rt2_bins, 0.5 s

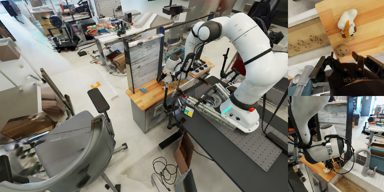R 617 95 22, 28 4 -96, 15 98 8, 78. Camera -109 727 884, 57 -33 -75, -50 -86 0

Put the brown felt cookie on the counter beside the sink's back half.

0 109 127 171 128 128 128 29
